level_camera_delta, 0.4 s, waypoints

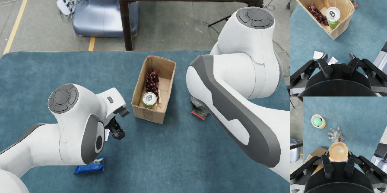R 217 617 294, 2 100 2, 22 2 -98, 60. L -102 706 193, 21 97 10, 55 -3 -83, 78. Camera 871, 0 92 39, 100 0 0

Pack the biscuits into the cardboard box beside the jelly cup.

R345517568498500502460 L377557396515537472501
